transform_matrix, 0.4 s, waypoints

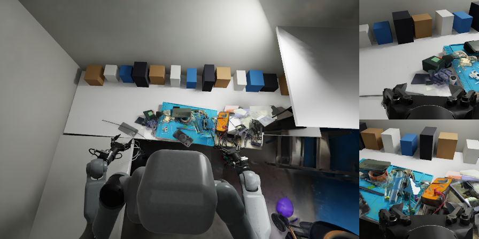R 293 -339 198, 77 20 -60, 26 -96 2, 89. L 292 335 209, 77 -21 -60, -28 -96 -2, 89. Camera 61 -42 1257, 33 2 -94, 5 -100 0
right matrix: 0.576 0.263 0.774 0.293 0.170 -0.965 0.202 -0.339 0.800 0.016 -0.600 0.198; gripper: 0.089
left matrix: 0.568 -0.279 0.774 0.292 -0.183 -0.960 -0.211 0.335 0.802 -0.022 -0.597 0.209; gripper: 0.089

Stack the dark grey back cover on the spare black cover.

left matrix: 0.578 -0.385 0.720 0.297 -0.263 -0.922 -0.282 0.296 0.773 -0.027 -0.634 0.199
